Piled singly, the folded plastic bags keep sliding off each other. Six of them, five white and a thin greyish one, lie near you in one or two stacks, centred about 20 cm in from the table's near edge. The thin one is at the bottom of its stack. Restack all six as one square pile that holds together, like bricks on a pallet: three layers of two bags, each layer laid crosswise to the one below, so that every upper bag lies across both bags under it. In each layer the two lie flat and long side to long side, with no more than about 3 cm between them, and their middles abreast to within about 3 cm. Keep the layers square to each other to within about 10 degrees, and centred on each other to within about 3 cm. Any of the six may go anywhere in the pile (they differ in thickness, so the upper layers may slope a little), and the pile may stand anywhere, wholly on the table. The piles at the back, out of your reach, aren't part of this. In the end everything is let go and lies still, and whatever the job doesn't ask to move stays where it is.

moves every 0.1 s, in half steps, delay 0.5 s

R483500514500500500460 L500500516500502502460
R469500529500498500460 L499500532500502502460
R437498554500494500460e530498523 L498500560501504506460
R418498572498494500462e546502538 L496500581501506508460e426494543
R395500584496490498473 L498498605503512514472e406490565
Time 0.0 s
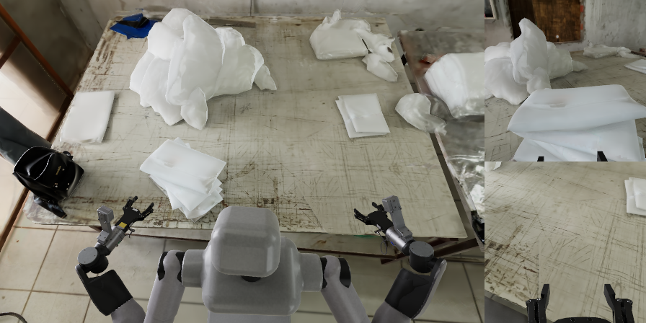C561 R616747336476559577595497532070e597740221 L400748343537529588592500461070e425745223

R386498593496486498490 L497500617504516518489
R378494592498482498500 L497498623504520522500
R376492592498482498500 L494498625504522524500
R377490586498482498500e563492635 L491498623505524530500
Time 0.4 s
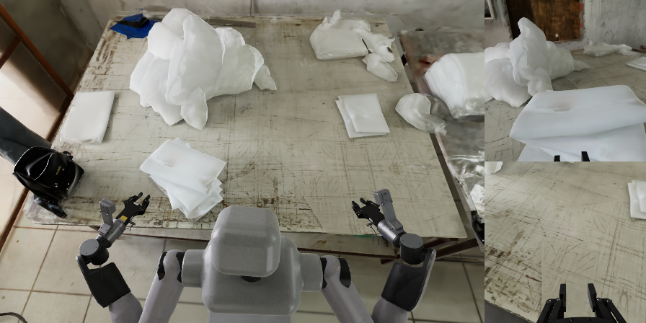C561 R607747345475559577594497533010e602741227 L399748354538530588591503459011e417745230

R379488582498482498500e565460633 L489498624507526533500
R392496566494482497500 L490498607507526533500
R399494558496482496500 L488500591505524532500
R398488552498484496500e516464623 L489498571503520528500
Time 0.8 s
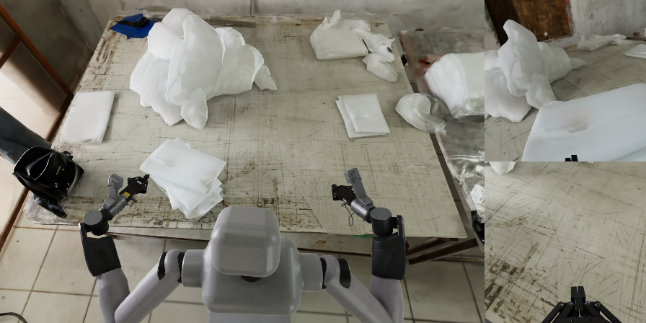C561 R587748361470563572592498539000e612743243 L399749375544533584585516450000e400742245

R396488546496484496500e503462622 L487498555502516526500
R385488541496482496500 L488496547504516524500
R369486538496480498500 L490496545504518524500
R353486522496478498500e450478629 L493486549508520523500
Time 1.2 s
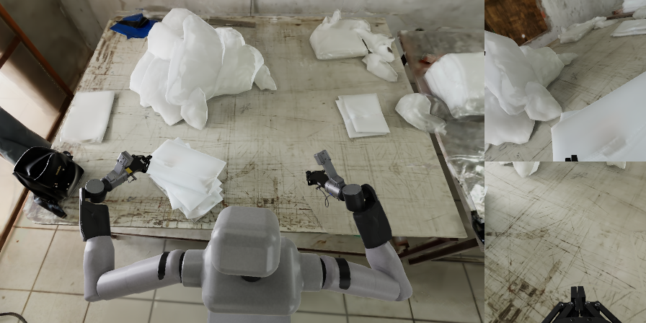C561 R561749377461566564586501551000e622739272 L398749399552540576566538435000e385729269

R352486512496478498500e439478620 L493484553508524525500
R351490496496478498500 L491486551509530533500
R352494486496482498500 L491484549512534539500
R351500470496484500500 L485486534514538545500e526460582
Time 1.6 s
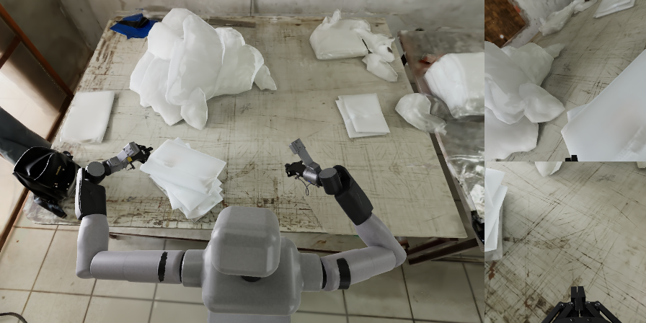C561 R537749384455570555579503561000e619734296 L395751408552550569548549427000e383722285

R352504464496484500500e419474576 L480492518513542549500e520448566
R366514458496488498500e428470563 L470506485508536545500
R382518463500492498500 L475508466508528537500
R414526464500492500500 L476520460504516524500
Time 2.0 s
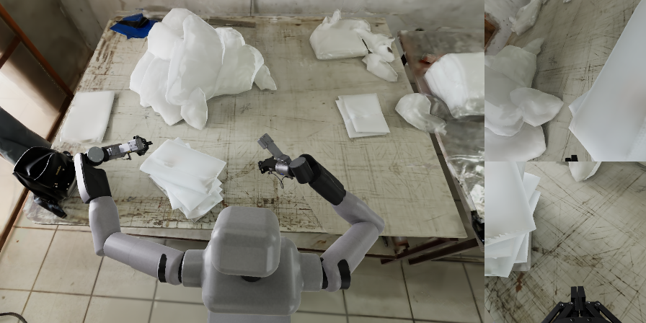C561 R509749384450573546571505570000e606732318 L393751417552561560516561423000e388723302

R447534469e473492515 L489522467501508510500
R478524484e493486509 L496516480e484488475
R496508496 L499504494e491486487
L496502496
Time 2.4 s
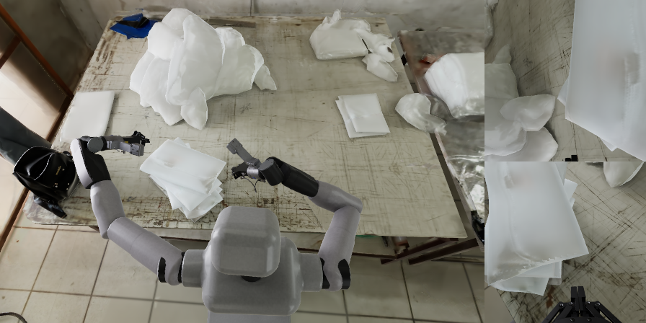C561 R485751378446574541566507575000e593730329 L389752416547571552479566428000e391718311

hold
hold
hold
hold
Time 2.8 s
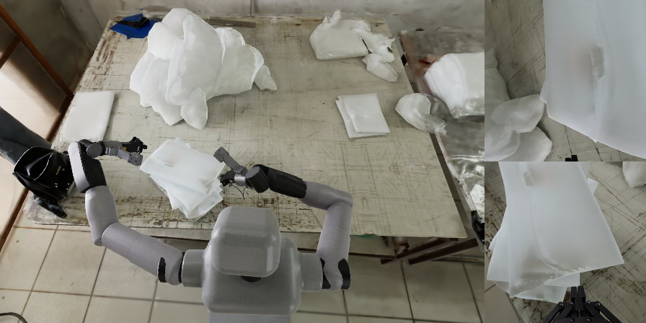C561 R475755373445574539564507576000e586730333 L387755411544574550470565430000e387716306

R496518502 L500518502
R492536505 L500536504
R488554503 L504558500
R484560505e492506501 L508562497
R478546506e485494509 L517548490
R475526510 L529528485e485496471
R473506511 L527514485e483488469
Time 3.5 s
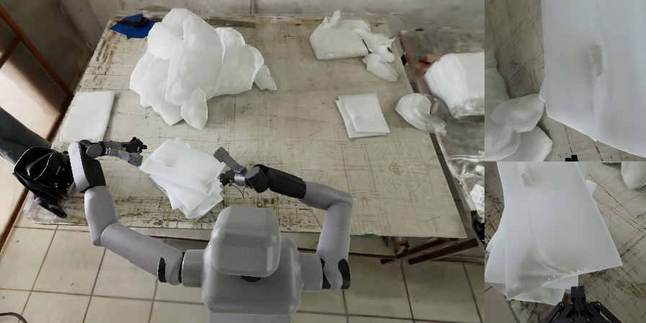C561 R475757374445573540564506576000e586730333 L387756411544574551470566431000e387716305

R475500508 L519510484
R484498505 L517506490
R490496501 L524506494
R492496497 L526506498500506498500
